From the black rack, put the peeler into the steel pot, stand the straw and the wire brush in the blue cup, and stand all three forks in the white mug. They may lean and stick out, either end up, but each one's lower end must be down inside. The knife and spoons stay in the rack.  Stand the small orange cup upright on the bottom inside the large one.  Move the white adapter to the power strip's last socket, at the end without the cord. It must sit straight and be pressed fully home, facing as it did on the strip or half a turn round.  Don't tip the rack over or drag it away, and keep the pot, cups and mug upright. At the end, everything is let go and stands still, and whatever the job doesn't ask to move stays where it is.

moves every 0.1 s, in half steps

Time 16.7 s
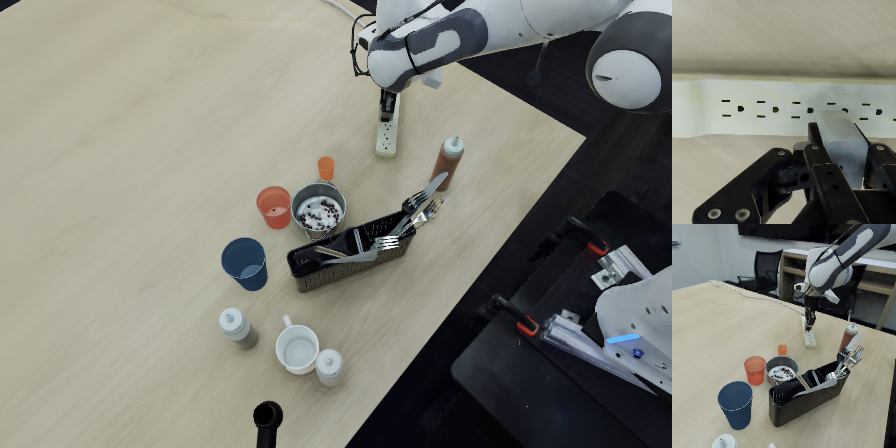C564 R529712425500600498490498401023e591582348

R513488423504506499490
R514488435504506499490
R514490447504506499490
R514488459506506501490
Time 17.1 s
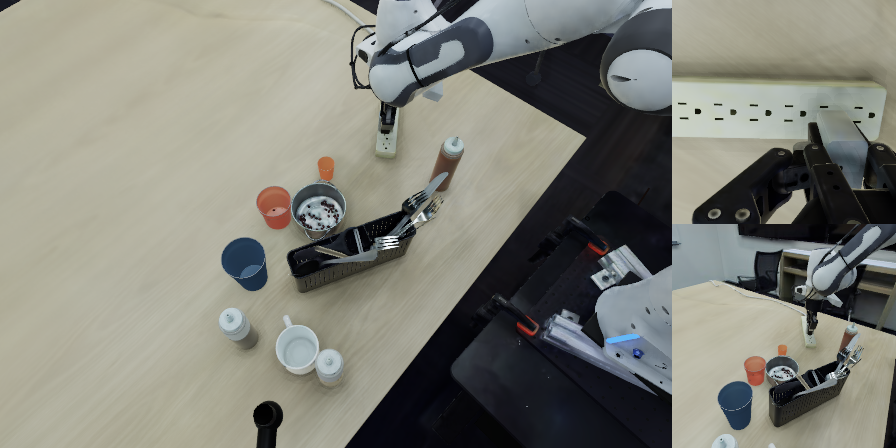C564 R529712418501600497490497401023e591579345

R513492466506506501490
R511494468506506501490
R510498470504506499490
R508500471504506499490
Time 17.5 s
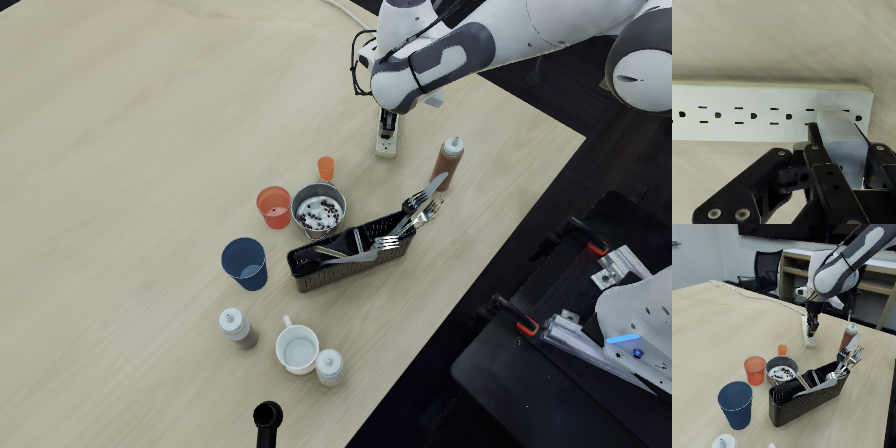C564 R529713415500600498490498401023e591578344

R508500471504506499490
R507498477506506499490
R509496480506506501490
R510492484506506501490
